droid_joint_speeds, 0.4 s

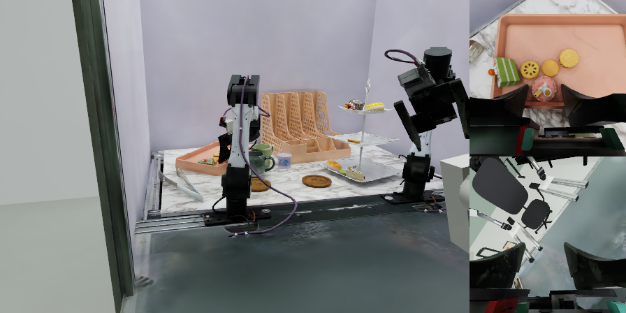R joints 140 61 62 -21 -5 27, -282 -91 297, -76 56 -34, 65 61 -45, 88. L joints -22 116 75 -20 -52 -55, 457 260 43, 56 63 -54, 75 -66 0, 74. Camera -875 492 478, 93 -19 -30, -20 -98 0

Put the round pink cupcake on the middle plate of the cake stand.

[0.00, 0.00, 0.00, 0.00, 0.00, 0.00, 0.00, 0.00, -0.03, 0.02, -0.02, 0.00, -0.01, 0.59]
